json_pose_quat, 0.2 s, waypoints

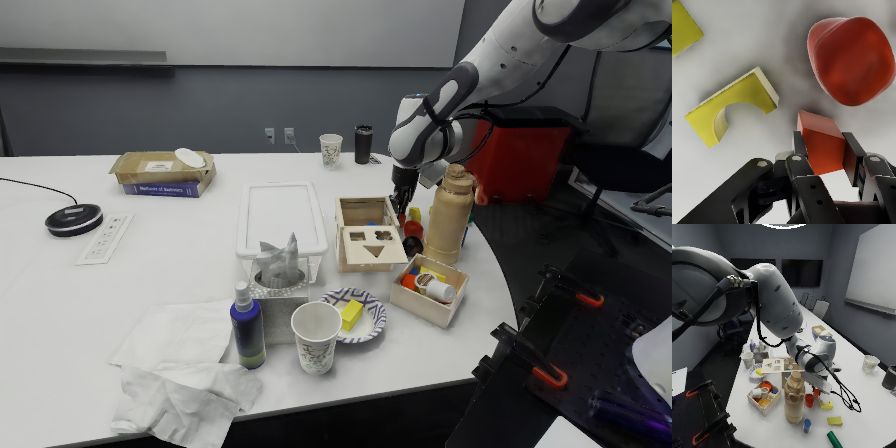R 628 -256 41, 0 0 -100, -12 99 0, 31. Camera 160 535 605, 56 -62 -56, -72 -69 4
{"arm": {"position": [0.628, -0.256, 0.041], "rotation": [0.000, 0.060, -0.998, 0.002], "gripper": 0.031}}

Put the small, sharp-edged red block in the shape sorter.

{"arm": {"position": [0.627, -0.256, 0.041], "rotation": [0.001, 0.061, -0.998, -0.002], "gripper": 0.000}}
